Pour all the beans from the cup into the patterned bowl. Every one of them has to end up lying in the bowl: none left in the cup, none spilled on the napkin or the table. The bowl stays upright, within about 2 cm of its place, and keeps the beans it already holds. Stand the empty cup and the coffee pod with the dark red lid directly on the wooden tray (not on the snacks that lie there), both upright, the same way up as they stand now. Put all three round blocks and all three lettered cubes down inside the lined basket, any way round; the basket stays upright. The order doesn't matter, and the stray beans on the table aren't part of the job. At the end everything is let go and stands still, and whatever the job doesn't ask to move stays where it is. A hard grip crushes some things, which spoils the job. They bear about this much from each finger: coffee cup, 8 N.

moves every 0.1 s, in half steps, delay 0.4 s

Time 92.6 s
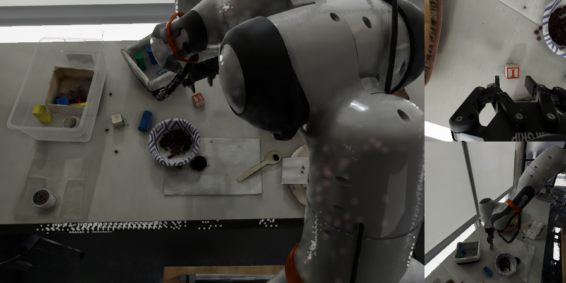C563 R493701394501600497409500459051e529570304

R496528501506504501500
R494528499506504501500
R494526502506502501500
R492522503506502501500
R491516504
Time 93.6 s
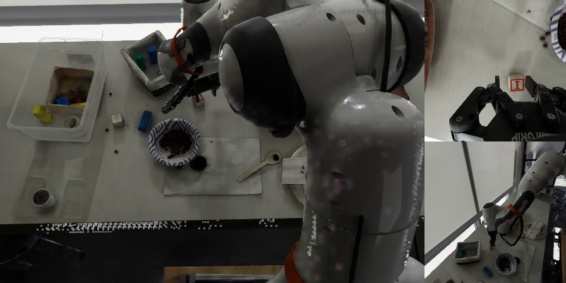C563 R495708391501600497408500462051e529571306

R494504499
hold
hold
hold
hold
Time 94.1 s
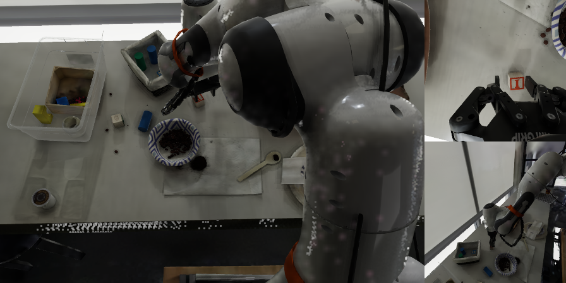C563 R494709392500600499407500463051e529571306

hold
hold
hold
hold
hold
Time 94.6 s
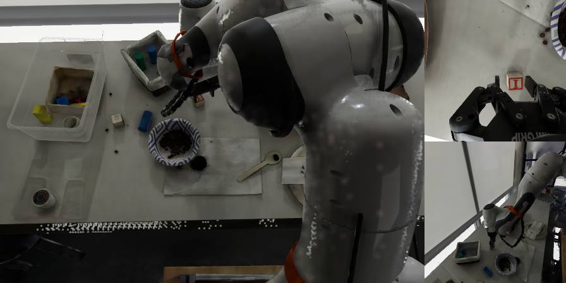C563 R494710392500600500407500462051e529571306

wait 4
R488504508500492500500
R477510515500484500500
R469520523500480500500
R467534526500480500500
R477548520498486501500
R487560513497490499500
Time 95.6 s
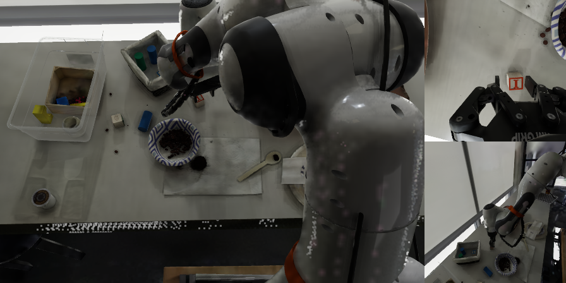C563 R493709392500600500408500461051e529572307

R493548512498492501500
R494534513
R496518512
R497508514
R498504511502496499460
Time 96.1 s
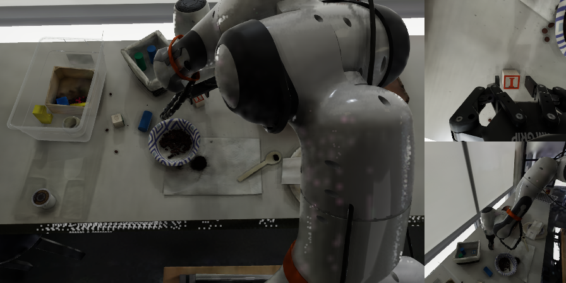C563 R489715393500600499411500455051e528576310

R499504510502496499460
R500506507502498499460
R501506504501498497461
R501506504501500497469
R501506502499500498471
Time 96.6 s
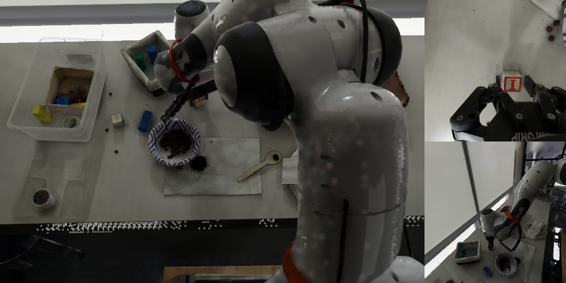C563 R489717394500600499411499454044e528578311

R500506500499500498471
R502506499500500500471
R503506498
R502506496
R502506496
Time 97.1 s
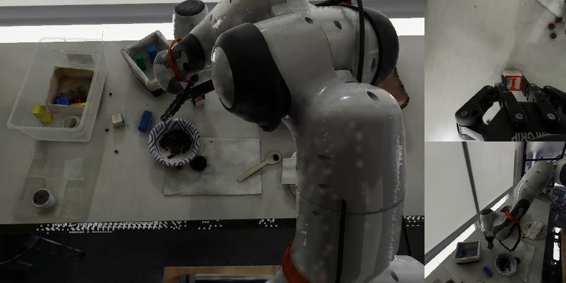C563 R489717395500600500412500453030e527578311

R502506496
R503474493
R503442491
R492400503499512503490
R480360513501520504490
R461356528502536506490
R442368536501548509490
R432396538501552509490
R429420542499554510490
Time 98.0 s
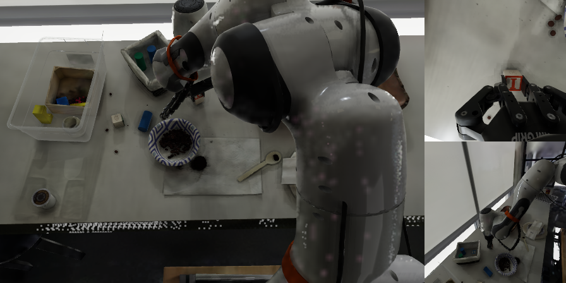C563 R488711398500600502411501454030e527577310

R448446530498544508490
R449454536499544510490
R449456543499546510490
R457462536498540508490
R450458540499542510490
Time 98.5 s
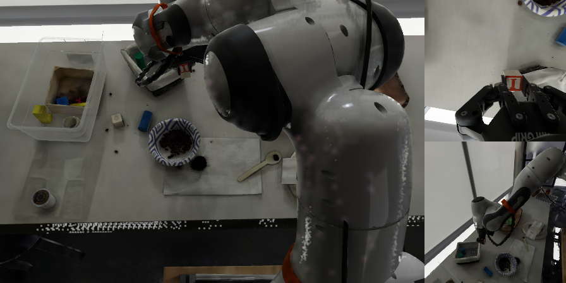C563 R478693407497600507402498479030e524574307

R443454545499546510490
R452458536498540508490
R447456542499542510490
R443454547499544510490
R453460538498538511490
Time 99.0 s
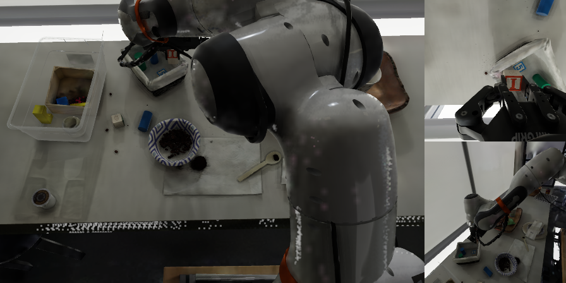C563 R471688415495599511400495499030e521576308

R452484539498538511490
R450508540498540511490
R462542533498534508490
R471570521497526507490
R482562512496518505490
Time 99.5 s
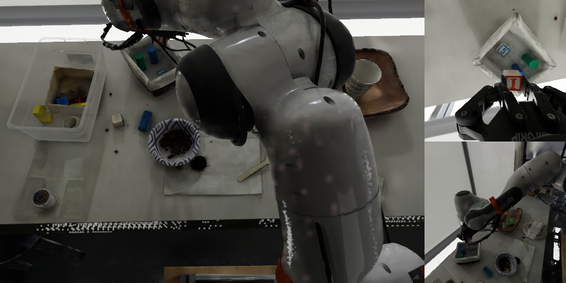C563 R461681424494599516403490523030e516583311

R489566509497512507490
R491566508498510508490
R494548506498508508490
R493552504498508508490
R495548503498508508490
